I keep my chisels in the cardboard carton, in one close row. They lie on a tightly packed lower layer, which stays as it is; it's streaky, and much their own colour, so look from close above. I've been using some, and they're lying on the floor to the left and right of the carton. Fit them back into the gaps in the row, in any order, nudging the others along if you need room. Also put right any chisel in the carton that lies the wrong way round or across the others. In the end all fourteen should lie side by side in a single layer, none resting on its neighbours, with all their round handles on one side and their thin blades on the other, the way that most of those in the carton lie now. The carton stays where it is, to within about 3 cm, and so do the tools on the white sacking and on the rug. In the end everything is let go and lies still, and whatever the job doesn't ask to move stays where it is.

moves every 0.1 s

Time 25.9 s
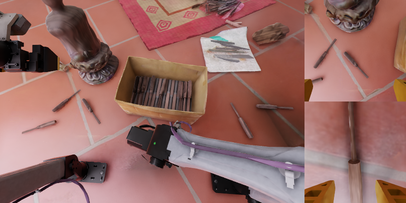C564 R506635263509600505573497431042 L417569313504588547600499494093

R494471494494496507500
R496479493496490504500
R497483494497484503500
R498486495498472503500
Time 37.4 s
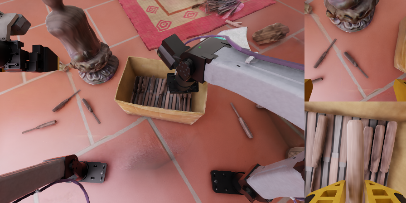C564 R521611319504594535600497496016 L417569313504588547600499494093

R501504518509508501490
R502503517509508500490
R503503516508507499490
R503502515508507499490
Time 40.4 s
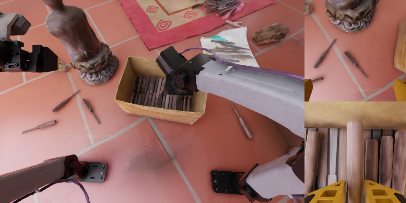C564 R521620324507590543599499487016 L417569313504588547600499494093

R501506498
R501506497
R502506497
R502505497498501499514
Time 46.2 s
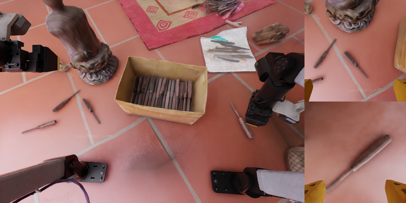C564 R595621294526595483450499414064 L417569313504588547600499494093

R500504493500503501500
R498503494
R497502494
R497502493
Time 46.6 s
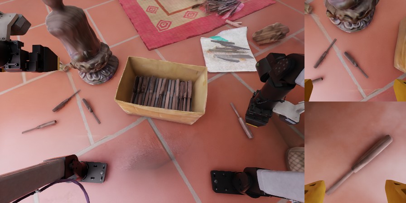C564 R595622294526595484448499414064 L417569313504588547600499494093

R497502493
R497501494
R498499497
R499498499
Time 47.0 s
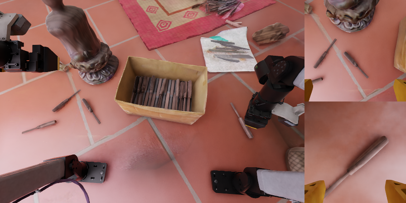C564 R595623292525595482448497415064 L417569313504588547600499494093

R499497499
R500498499
R500499500
R500500500
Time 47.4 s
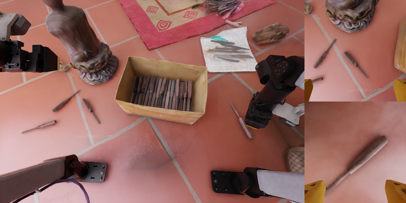C564 R595622292525595483448498415064 L417569313504588547600499494093

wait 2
R499513498
R498524496
R498523496
R500522502
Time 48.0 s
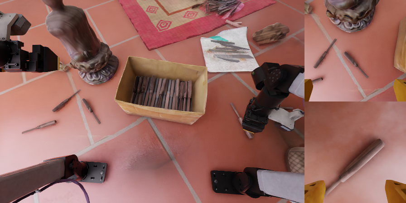C564 R594627289525595481448496415064 L417569313504588547600499494093

R501521507
R500523505
R500523504
R500521504
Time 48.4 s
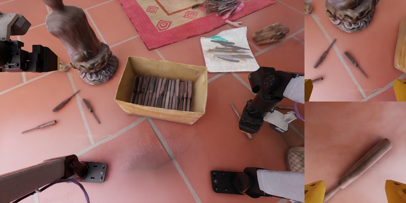C564 R594633290525595483448499415064 L417569313504588547600499494093

R500518504
R500515503
R500514502
R500514501
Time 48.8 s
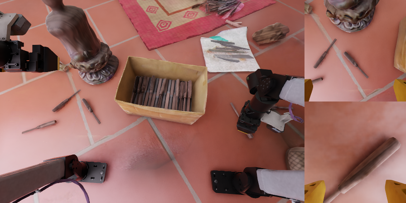C564 R594635290525596484448500415064 L417569313504588547600499494093

R500514501
R500514500
R500512500
R500509500
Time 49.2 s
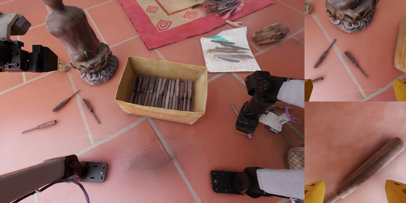C564 R595637291525596484448500415064 L417569313504588547600499494093

R500508500
R499507500
R499507499
R499507499
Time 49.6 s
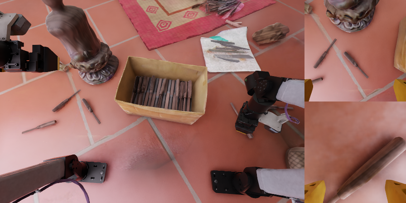C564 R595638291525595484448499415064 L417569313504588547600499494093

R500506499
R500503500
hold
hold
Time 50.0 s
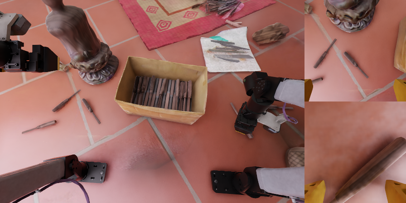C564 R595639291525595483448498415064 L417569313504588547600499494093

R500500500500501500460
R500500500500501500460
R500500500500500500460
R500500500499500500475
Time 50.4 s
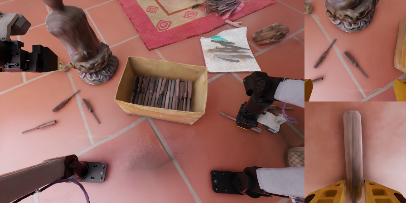C564 R594639291525595483447499415016 L417569313504588547600499494093

R500500500499500500484
R500500500499500500485
R500500500499500500485
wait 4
R499482500500498500490
R498464500500495500490
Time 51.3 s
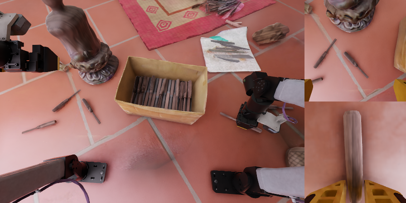C564 R594639290525595482447497415016 L417569313504588547600499494093

R493445503500488500490
R489430506501481499490
R484428505500474499490
R483433499497472498490
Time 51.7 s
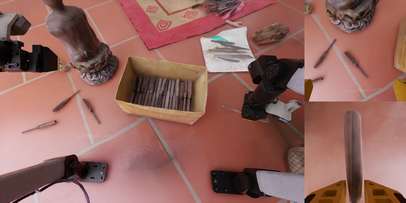C564 R591624295526596489458501409016 L417569313504588547600499494093

R485437495496471498490
R486438495496470497490
R487437497498470496490
R486437497499470495490
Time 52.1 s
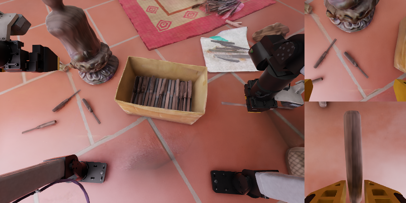C564 R583606299528596496488499401016 L417569313504588547600499494093

R485441498500470495490
R484445498501470494490
R481451501502470494490
R478455503503470494490
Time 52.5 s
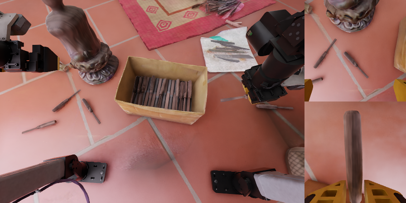C564 R574592301529595506516501401016 L417569313504588547600499494093

R475461506504471495490
R472467509503471494490
R469476513502472494490
R467482516502473494490
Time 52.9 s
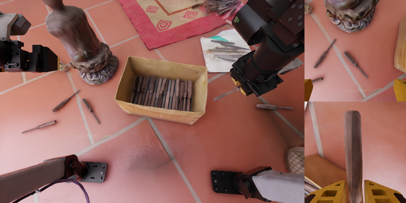C564 R564584304528595516540503408016 L417569313504588547600499494093

R478487512502480495490
R478488513503480495490
R475488516503480496490
R475488516504481496490
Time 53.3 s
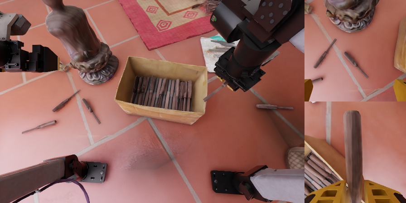C564 R552584309525595520560501420016 L417569313504588547600499494093

R471489518503480496490
R469489518504479496490
R473489518504481497490
R471490518504479497490
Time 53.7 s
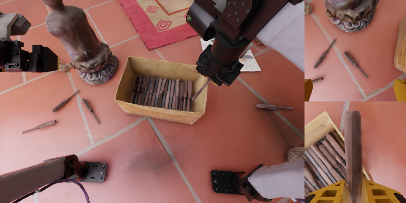C564 R543584312523594523572500431016 L417569313504588547600499494093

R469490520504478497490
R471489519505480498490
R468495518504479498490
R467498519504478498490
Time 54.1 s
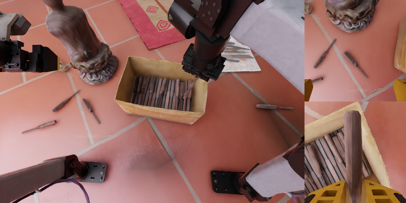C564 R532585317520594527584497447016 L417569313504588547600499494093

R469497519504480499490
R469506519505480500490
R469513520506480501490
R469517520506480502490
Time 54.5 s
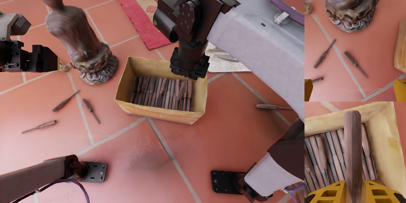C564 R525588320518594529592495460016 L417569313504588547600499494093

R473528517505482502490
R477535516504485502490
R480536514505487503490
R482522515507490504490
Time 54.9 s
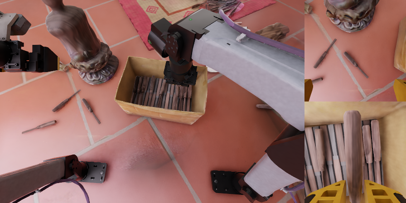C564 R521603321516595528596491473016 L417569313504588547600499494093

R483516514508492505490
R485511514508493506490
R489512511507494505490
R490508510507495505490
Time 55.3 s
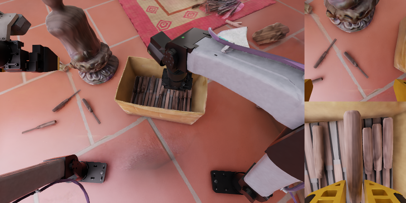C564 R519611321515595529597492477016 L417569313504588547600499494093

R490503510507495505490
R490499511507496505490
R491497510507496505490
R492497509507496504490
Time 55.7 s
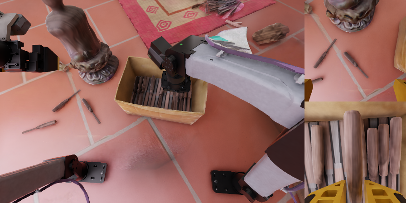C564 R519615322513594530597493478016 L417569313504588547600499494093

R493499508506496504490
R493498508506496504490
R493495508506496504490
R493492508506496504490
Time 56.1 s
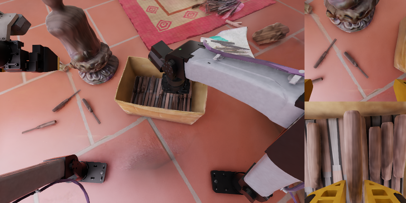C564 R519618322513594530597493479016 L417569313504588547600499494093

R493490508506497504490
R494489507506497504490
R494489507505497503490
R494489506505497503490
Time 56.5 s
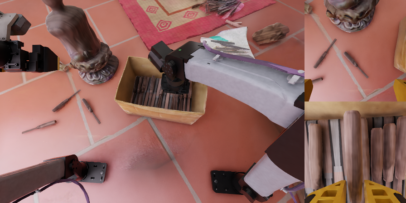C564 R518618323512594531598494479016 L417569313504588547600499494093

R495488506505497503490
R496489505504498503490
R497490503504499502490
R499491501502500502490
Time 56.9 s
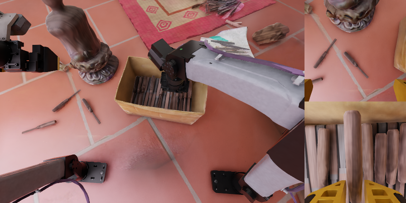C564 R517617324510594534598496481016 L417569313504588547600499494093

R500495500
hold
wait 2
R499506499
R499510498500499500490
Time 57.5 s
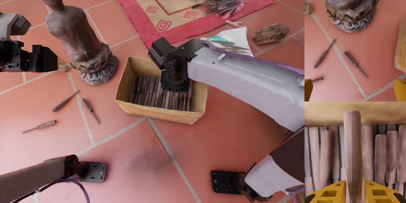C564 R517615324509593535598498481016 L417569313504588547600499494093

R499513498
R498512498
R496507500
R495507502
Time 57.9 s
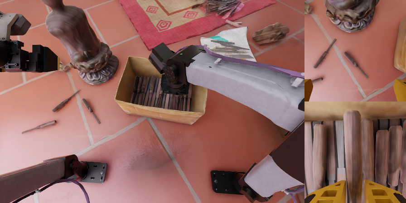C564 R517619323509593535598497482016 L417569313504588547600499494093

R497508501
R498508501
R498506501
R498504501
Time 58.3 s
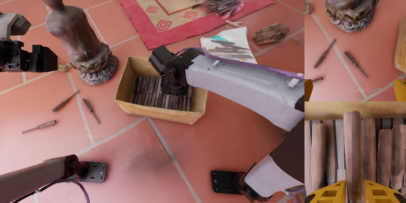C564 R517621323509593535598498482016 L417569313504588547600499494093

R498503501
R498503500
R499503500
R499503500500500499514
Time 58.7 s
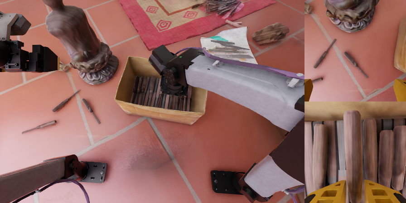C564 R517621323508593536598498482016 L417569313504588547600499494093

R499503500
R499503500
R500503500499500499491
R501503501499500499491
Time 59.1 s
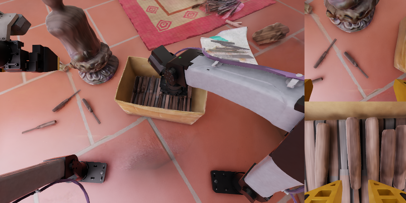C564 R516621323508593536598498482022 L417569313504588547600499494093

R501503501499500499494
R501503501
R501503500
R501503500
R501503501
R501502501
R501502500
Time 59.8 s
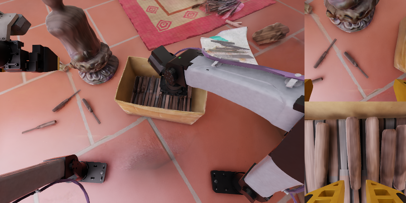C564 R516621323508593536598498483020 L417569313504588547600499494093

hold
hold
hold
R499493501
R499487501
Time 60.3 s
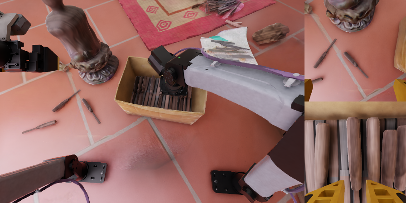C564 R516620324508593536598498483020 L417569313504588547600499494093

R505470500
R513458497499499500500
R522443493499497499500
R530430491499496500500
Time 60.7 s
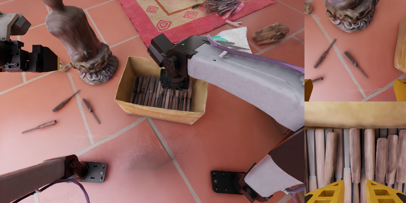C564 R517611325508593536599497485020 L417569313504588547600499494093

R541423488499492501500
R547422485499489501500
R552445481497486500500
R551467479496483500500
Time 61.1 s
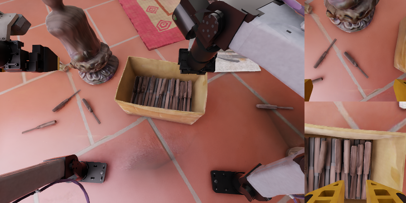C564 R529591326505592538600499490020 L417569313504588547600499494093

R549483479495481500500
R534492481496484500500
R530499483497483501506
R531504484498481502506
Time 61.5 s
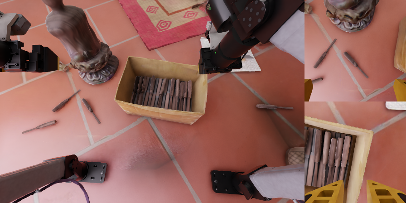C564 R544589322502594533600496506023 L417569313504588547600499494093

R537506485499480503500
R529499492502484503500
R525499494504482504500
R525503494504481504500
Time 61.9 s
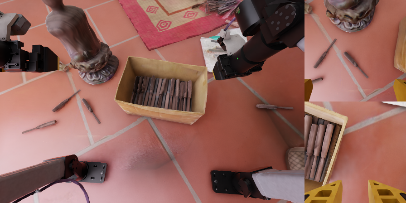C564 R556591319499596529598496517025 L417569313504588547600499494093

R532508492503480504500
R525504495504483504500
R522504495505482504506
R523505495505480504506
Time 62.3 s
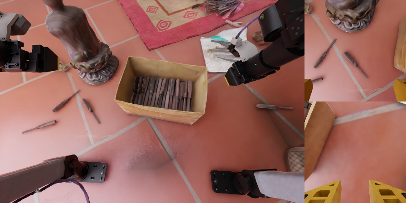C564 R568596317493596526595498533028 L417569313504588547600499494093

R531509493505480504500
R524505495505483504500
R521506495505481504500
R522507496505480504500
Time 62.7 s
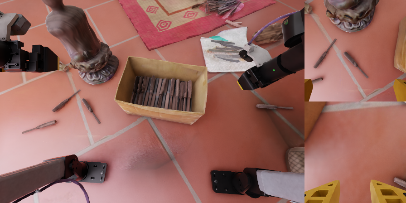C564 R578599316489596525590499544030 L417569313504588547600499494093

R529513494504480504500
R523514495502483503500
R521518495501482504506
R522519495501480504506
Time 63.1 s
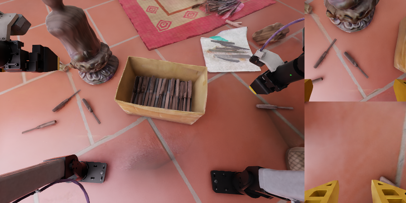C564 R591603314485596523582499558034 L417569313504588547600499494093

R530520494501480504500
R523516495502484504500
R521514497503483504500
R523511499504481503500
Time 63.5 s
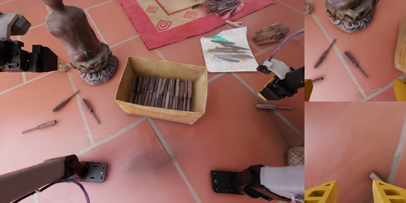C564 R601609312481596518572501569035 L417569313504588547600499494093

R531513498504481503500
R524509499503484503500
R523509497503484504505
R524509497503482504505
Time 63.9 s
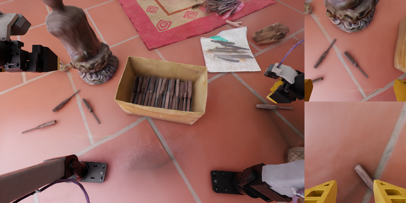C564 R613614312479596516561500579038 L417569313504588547600499494093

R528511494502482504500
R521510492501485505500
R515508492500486505500
R511505492500487505500
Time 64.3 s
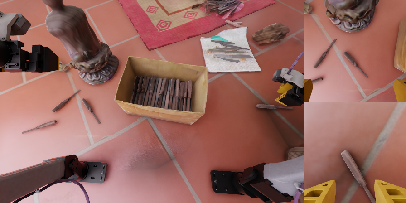C564 R624619311477596514550499587039 L417569313504588547600499494093

R510505492500489505500
R508505491499491505500
R504504491499493505500
R502503492498494505500
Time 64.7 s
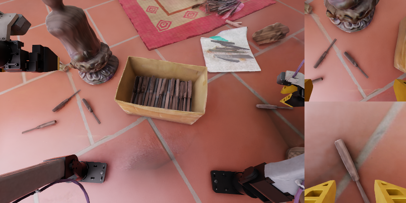C564 R629621311476596513542498591039 L417569313504588547600499494093

R501502491498495505500
R501503491498496505500
R501503490498497505500
R501503490498497505500
